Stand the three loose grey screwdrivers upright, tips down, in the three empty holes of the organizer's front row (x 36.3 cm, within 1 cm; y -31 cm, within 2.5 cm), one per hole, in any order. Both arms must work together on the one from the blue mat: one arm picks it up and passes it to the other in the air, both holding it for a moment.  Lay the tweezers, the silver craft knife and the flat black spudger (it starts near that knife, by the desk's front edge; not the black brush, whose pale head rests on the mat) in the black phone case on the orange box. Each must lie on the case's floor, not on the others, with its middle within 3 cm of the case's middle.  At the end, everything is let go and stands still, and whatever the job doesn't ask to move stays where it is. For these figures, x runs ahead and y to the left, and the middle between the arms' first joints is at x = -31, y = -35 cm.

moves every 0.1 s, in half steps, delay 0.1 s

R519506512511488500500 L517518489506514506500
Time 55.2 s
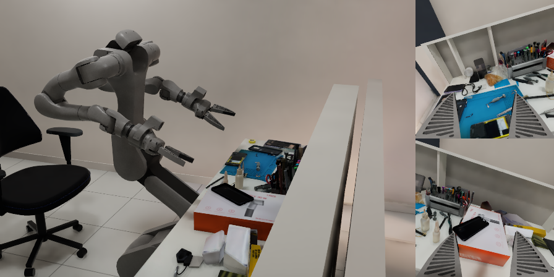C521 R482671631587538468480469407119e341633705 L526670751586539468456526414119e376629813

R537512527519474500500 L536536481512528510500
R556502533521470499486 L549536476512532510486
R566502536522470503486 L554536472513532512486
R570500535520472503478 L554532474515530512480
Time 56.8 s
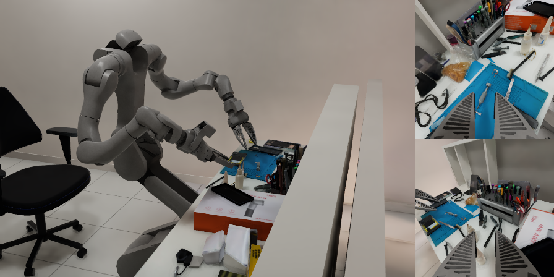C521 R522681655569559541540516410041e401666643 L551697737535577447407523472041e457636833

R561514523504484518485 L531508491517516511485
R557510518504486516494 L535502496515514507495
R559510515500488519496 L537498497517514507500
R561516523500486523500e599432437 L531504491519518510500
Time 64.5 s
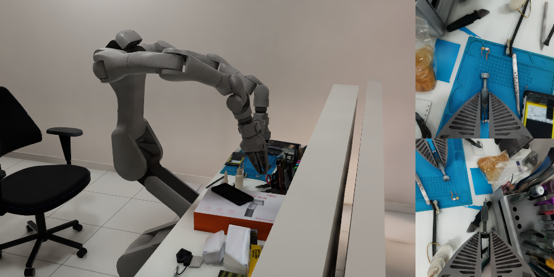C521 R557700675536593508585470455016e467588626 L559719734495598479401498513014e507600807

R510476499496466482490e471490460
R510476499495466480490e469494460 L499476485487494500490
R506480500495468480490 L498454471473488501490
R504480501493466481490 L499444468467488501490
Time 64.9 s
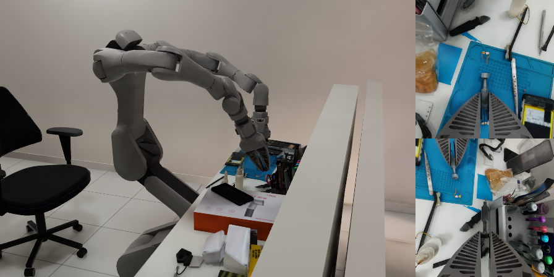C521 R559696674546588514588458478016e461585619 L559713729496595469400499509014e505598810

R509476501493466481490 L494446472467488501490
R509476501493468481490 L497446473467490501490
R506476500493468481490 L495448474465492502490
R505476502493468479490 L496446476465492502490
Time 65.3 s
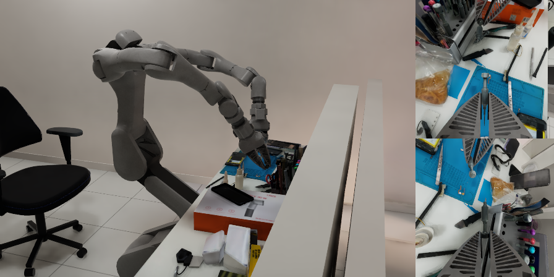C521 R561693674553582521584445502016e456583613 L558701721498584445400499502014e498597820

R507476502491468480490e472500476 L494448479465492502490
R505478502491468480490e475502477 L496448478463492498490
R502482499491470480490 L495448480465492498490
R501482502489470481490 L493450481465492498490
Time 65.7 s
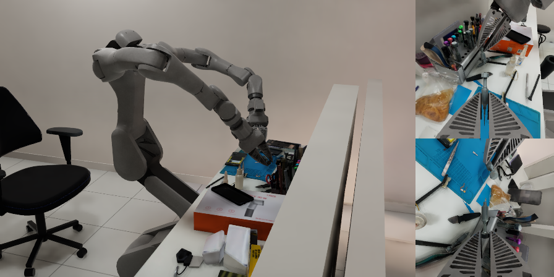C521 R562689674559575528572435525016e452582609 L557689716501566425400498496014e491596826

R503478503488470479490 L495448480464492496490e468510522
R503478503488470479490 L497472491480494497490e478512514
R503480503488470479490 L484514504
R504478501486472478490 L492510503
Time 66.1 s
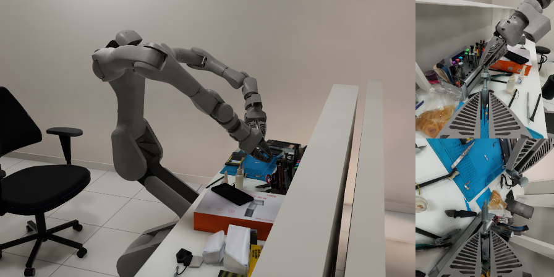C521 R563685675563569536553428545016e449580607 L556683713506554416400499493013e487597829

R504480499485474476490
R503480503483474476490e487498492 L501496497
R501482504483476476490e488500491 L501496497
R503482501482478474490
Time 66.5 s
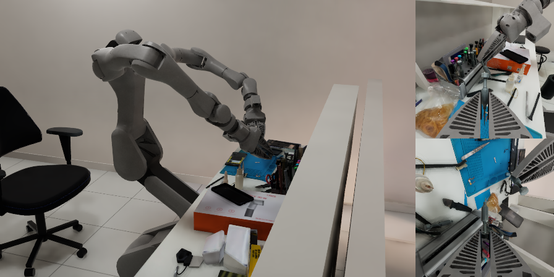C521 R565681675568562540530427562016e447579606 L556683713506554416400499493013e487597829

R503484501480480475490
R506480504480482473490
R504482505479482471490
R504484505479484471490
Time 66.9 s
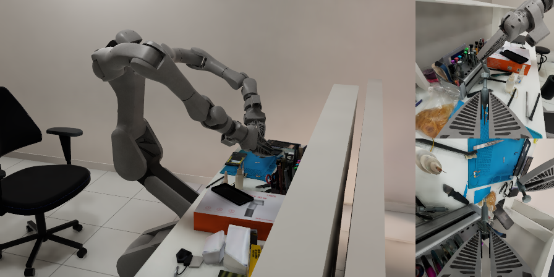C521 R566678676573554541507434575016e447578606 L556683713506554416400499493013e487597829

R505484507479486471490
R505486509479488471490
R503490509477490470490 Le496512501
R503494508477492470490e510526505 Le494512502
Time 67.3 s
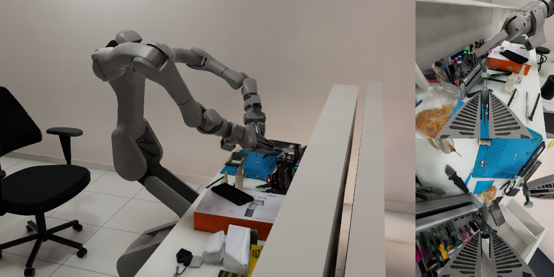C521 R568674677581543540487447584016e449579607 L558679712507552415400501492013e487597829

R501494510478494469490e512534504 L487524507
R501500504479496471490 L499506504
R503502508479496471490 L506492500
R507500508478496469490 L504494499
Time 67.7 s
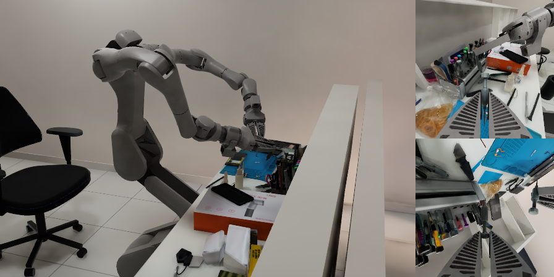C521 R569672678588531537474466590016e453585610 L556682713506553416400500492013e486598830

R505502509477496470490e525550521 L500500500
R505504509477496470490e519556519 L498502501
R508508499479498471490
R507510502477494470490
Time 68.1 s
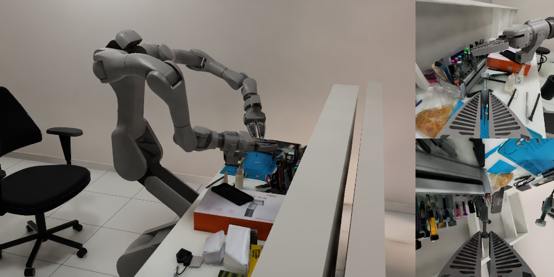C521 R570671678592516535467488594016e458594615 L556683713506554416400499492013e486599830

R507508508477492470490 Le496512501
R513510508487496481490e492554501 Le494514502
R517512507496498495490e473546478 L491516503
R517522477
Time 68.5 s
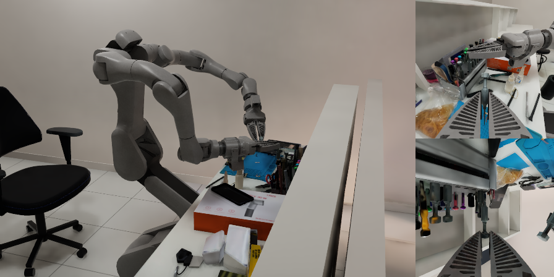C521 R573672680593507537463503593016e460602618 L556683713506554416400499493013e486600830

R512516485496500501490 L506492498
R512510492 L502494499
R511506494e475530483
R511506494499500498490e470534481
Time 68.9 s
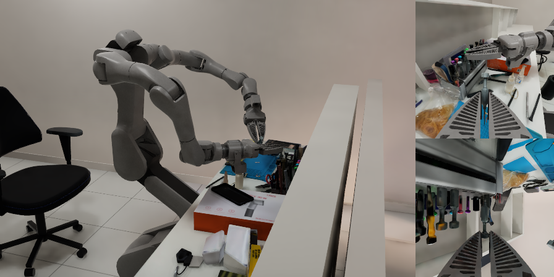C521 R576672681592506538462503592016e457606616 L556682713506553416400499492013e485600830

R507520478 Le496514501
R506514492 Le494516502
R504506499 L492516501
R501504497e492508494
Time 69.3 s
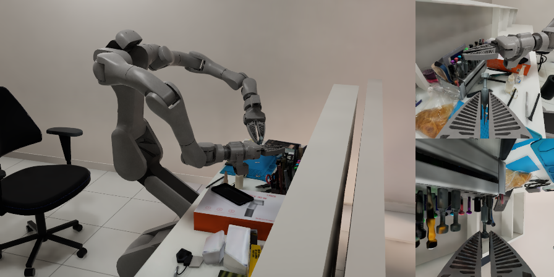C521 R577674678593506537463504593016e454610615 L556683713506554416400499493013e485602830

Re492506494 L506492500
R499506496 L504494501
R498504501
hold
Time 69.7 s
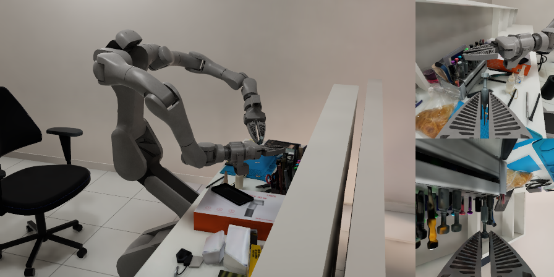C521 R577674678593506537463504593016e454611614 L556682713506554416400499493013e485602830

hold
hold
hold
hold
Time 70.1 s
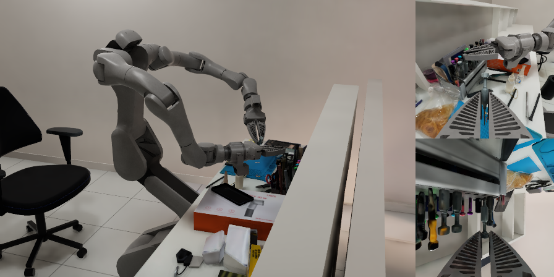C521 R577675678593507537463504593016e454611614 L556682713506554416400499492013e485602830

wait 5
R501502502499500498490
R501504502501500496490
R501504502
hold
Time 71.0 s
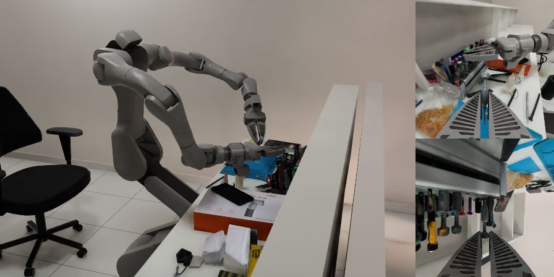C521 R577675678593505537463505593016e453613615 L556682713506554416400499492013e485602830

R501500502
R502500499e488514496
R502504499e486520497
R499520490
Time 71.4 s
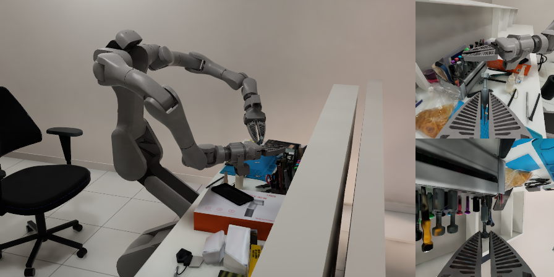C521 R578675679593504537463504593016e453615615 L556682713506554416400499492013e485602830

R499516496
R500512500
R502512499
R502508499
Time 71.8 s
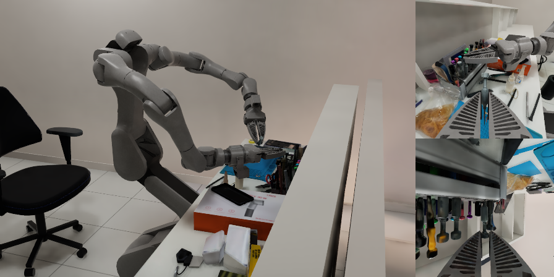C521 R578678678593505537463505593016e452617615 L556682713506554416400499492013e485602830

R502506499
R502508499
R502510499e492518501
R502510499e490520501
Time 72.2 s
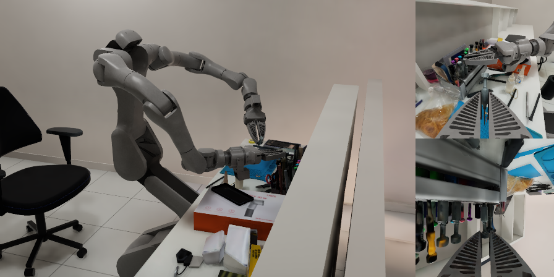C521 R578679678593504537463505593016e451618615 L556682713506554416400499492013e485602830

R500500500
R500500500
hold
hold
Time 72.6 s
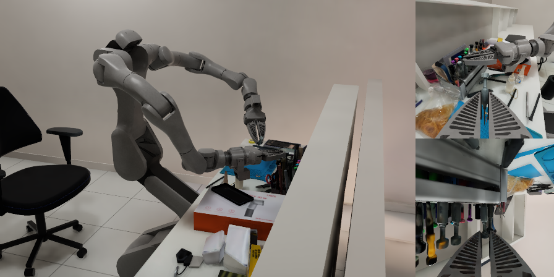C521 R578679678593505537463504593016e450619615 L556682713506554416400499492013e485602830

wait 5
R500500500500500500514
R500500500500500500510
R500500500500500500508
hold
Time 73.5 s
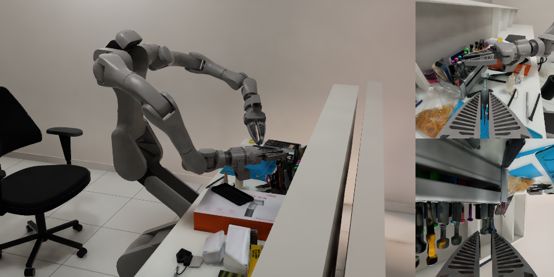C521 R578679678593505537463505593024e450619615 L556682713506554416400499492013e485602830

hold
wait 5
R475492490
R451482481501500502500
R462482477506494517500
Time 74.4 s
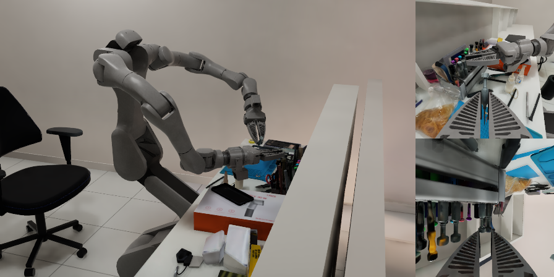C521 R573679677593506537462504593024e449616612 L556682713506554416400499492013e485602830

R483484483512490528500
R495488480515496531500
R497494480517502530500
R496496484521508529500e472470476
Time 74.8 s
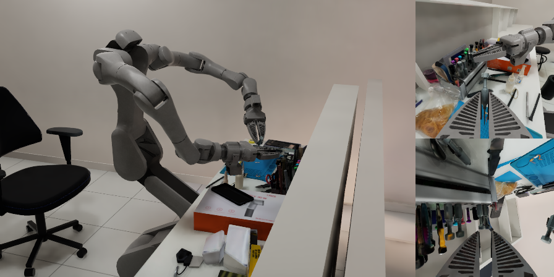C521 R570678675588521543460485590024e444605605 L556682713506554416400499492013e485602830

R497498486523512528500e474480480
R491506486522516526500
R491504486523518524500
R492506488523518524500
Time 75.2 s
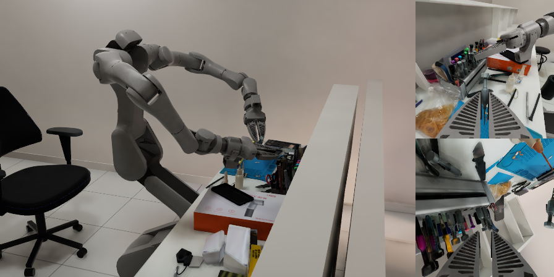C521 R569678672588530538474464589024e440602602 L556682713506554416400499492013e485602830

R492508488523520524500
R492508490523522524500
R490510491521522522500
R488512491521522522500
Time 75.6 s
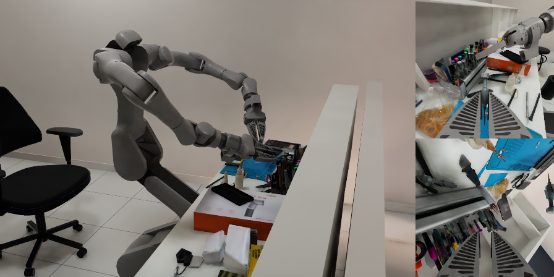C521 R568680670587539530495447584024e438601601 L556682713506554416400499492013e485602830

R488512491523522522500
R488512491523522522500
R487518492521524522500
R485518493521524522500
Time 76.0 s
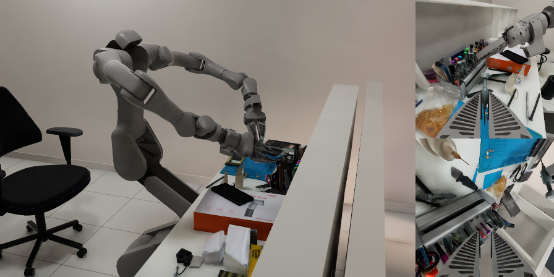C521 R567682668585548523517435574024e438602601 L556682713506554416400499492013e485602830

R487516492523524522500e496518499
R488516490520526520500e496520501
R481524490521526522500
R482522492521524522500
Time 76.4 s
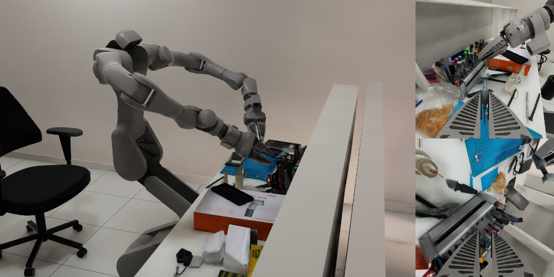C521 R565684667581557516539428558024e438604602 L556682713506554416400499492013e485602830

R486520490520526520500
R487520492520526520500
R485520495521526522500
R485520493518526521500
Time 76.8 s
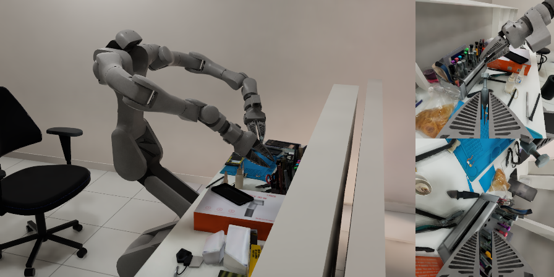C521 R562687665574566511559428537024e440607603 L556682713506554416400499492013e485602830

R486520490518526521500
R485522493518526521500
R487522492518528521500
R485524493518528521500
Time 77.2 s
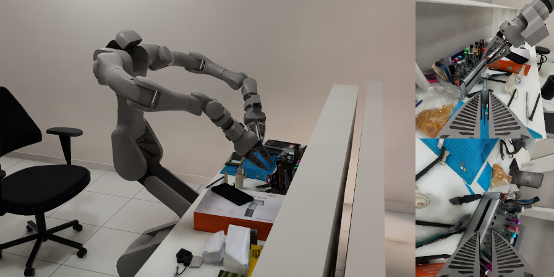C521 R560690663566575506574434515024e444609606 L556682713506554416400499492013e485602830

R487524492518528521500
R485524493518528521500
R485524493516528522500
R485524493516528522500
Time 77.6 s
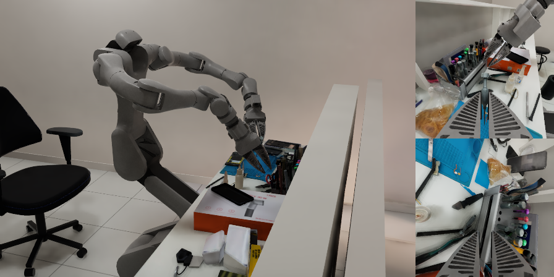C521 R558693662555583504583445491024e448612610 L556682713506554416400499492013e485602830

R487522494516528522500e520524525
R485524495516528522500e520524527
R482532496516528522500
R484528497516528522500
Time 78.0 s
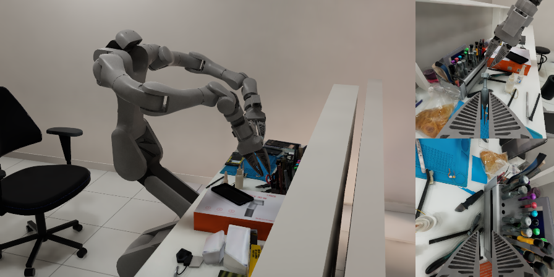C521 R557696660544590504585459468024e453615615 L556682713506554416400499492013e485602830

R487524498514528522500
R489524498514530522500
R489522500514530522500
R489524500513530523500
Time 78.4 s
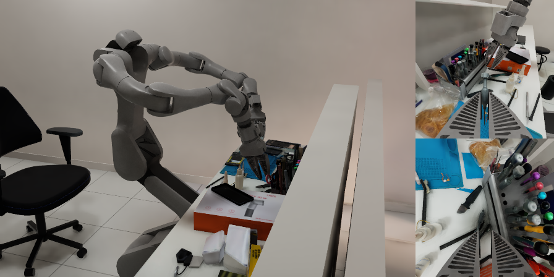C521 R555700659531595506581477446024e459617622 L556682713506554416400499492013e485602830

R492522503512530521500
R494522506514528521500
R492522507514528522500
R496520506509520514500
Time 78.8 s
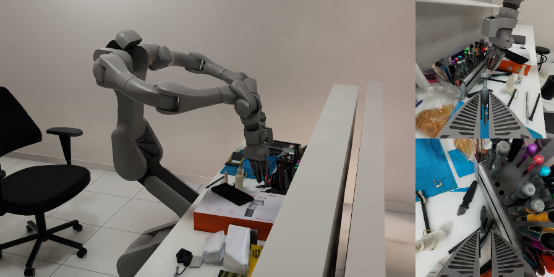C521 R554705658518598509569494428024e464617631 L556682713506554416400499492013e485602830

R500514506504508505500
R496516508501502504500e507492508
R496516506501502504500e506490506
R505506502
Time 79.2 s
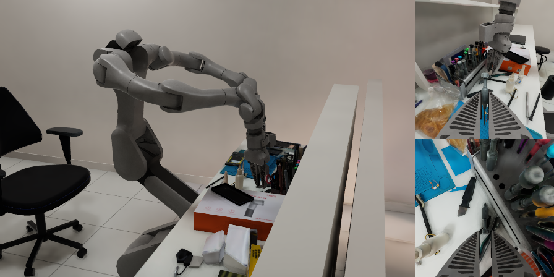C521 R553708659515598510566498425024e467617635 L556682713506554416400499492013e485602830

R503508501503502501500
R499512503
R495512504501502504500
R494508506
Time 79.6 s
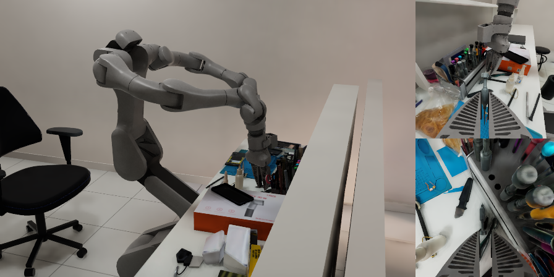C521 R554710658515598510565498424024e467617636 L556682713506554416400499492013e485602830

R496504508
R497502503
R497502503
R497502503
R497502503
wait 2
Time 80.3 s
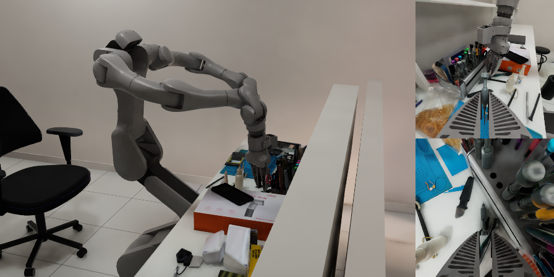C521 R554710659514598510565499424024e468617637 L556682713506554416400499492013e485602830

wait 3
R500504500
R500508500
R501512502502498499500
R500514500500498500496
R499514498
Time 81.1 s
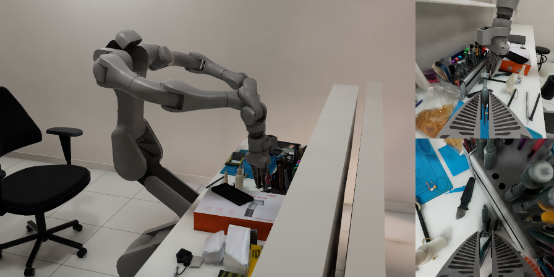C521 R554712660514598511566500425023e468618637 L556682713506554416400499492013e485602830

R500514500
R501514497
R501516496e498498494
R501514496e497498492
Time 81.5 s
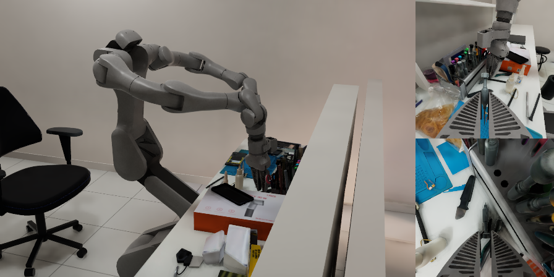C521 R553715660513598511566500425020e468618638 L556682713506554416400499492013e485602830

R500500500
R500500500
hold
hold
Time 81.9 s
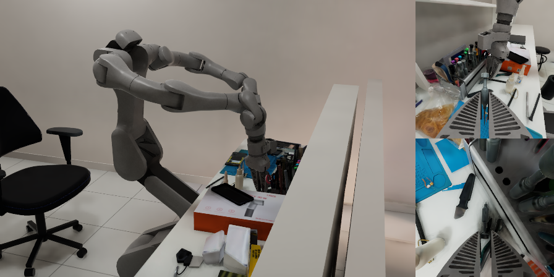C521 R554715660514598511566499425020e468618638 L556682713506554416400499492013e485602830

R499500498501500502479
R499500498501500502479
R501500497500500500486
R501500497499500498486
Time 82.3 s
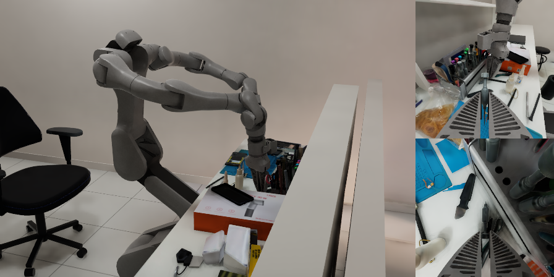C521 R553715661513598512566500425015e468618638 L556682713506554416400499492013e485602830

R501500497500500500486
hold
hold
hold
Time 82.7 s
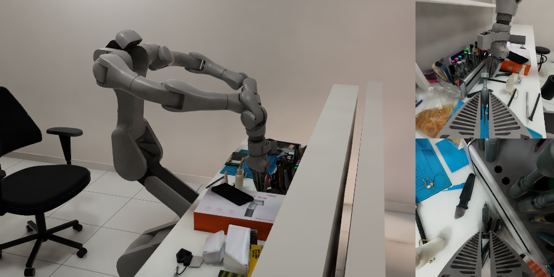C521 R553715660513598512566500424015e468618637 L556682713506554416400499492013e485602830

hold
R502482499496494495490
R502466499495486491490
R501466497491478486490
R504474492488472483490
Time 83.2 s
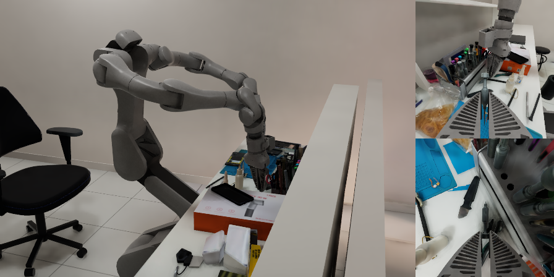C521 R554711661518598509573493431015e466616632 L556682713506554416400499492013e485602830

R502480495488468483490
R507478495489468481490
R506478500489468481490
R506478500487468481490
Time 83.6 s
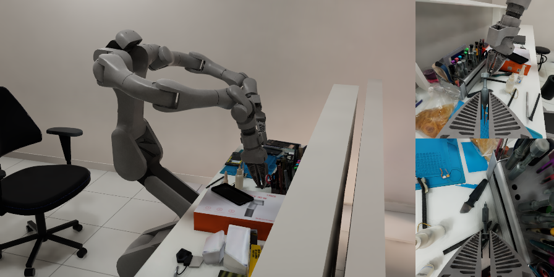C521 R554708660528596506585478451015e460614623 L556682713506554416400499492013e485602830

R509476501486466479490
R509474501486466479490
R507474502487468481490
R510474503487468481490
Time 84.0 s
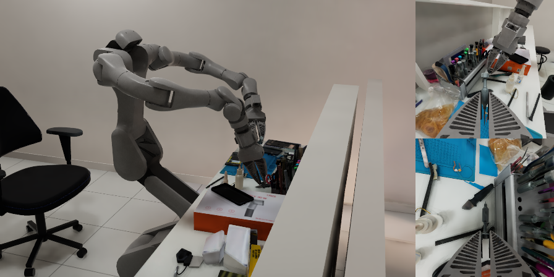C521 R555704661539592504590463476015e455611615 L556682713506554416400499492013e485602830

R510474505487468481490
R510472505485470482490
R510472505484470480490
R511470507484468480490
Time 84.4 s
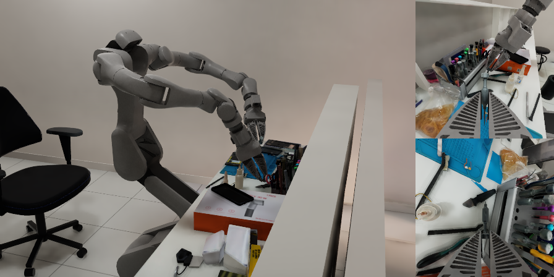C521 R556700661550586505586450502015e451607610 L556682713506554416400499492013e485602830

R509472507483470483490
R512470509482470481490
R512468510482470481490
R512468509481470481490
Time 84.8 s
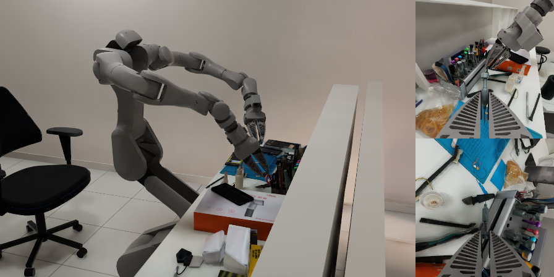C521 R558696662560580506576441527015e447603607 L556682713506554416400499492013e485602830

R512468510481472481490
R511468513481472481490e488490490
R511468513478472480490e488490491
R505476509479474482490
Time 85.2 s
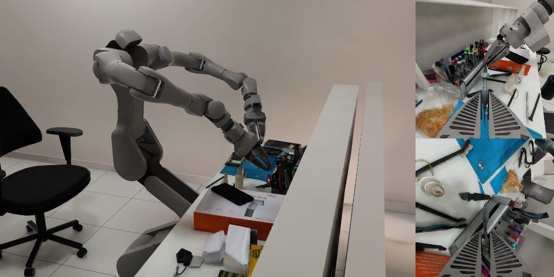C521 R560690664569572508559438551015e445599605 L556682713506554416400499492013e485602830

R507472513479474482490
R511468513478474480490
R511468517476476481490
R511468517475476479490
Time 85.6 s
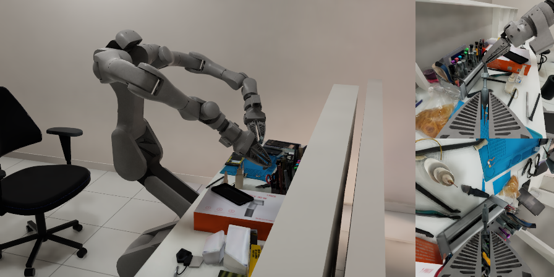C521 R562686667576564510540442571015e444596604 L556682713506554416400499492013e485602830

R512468517475478479490
R512468515475478479490
R510468516475478479490
R510470516475478479490e506490504
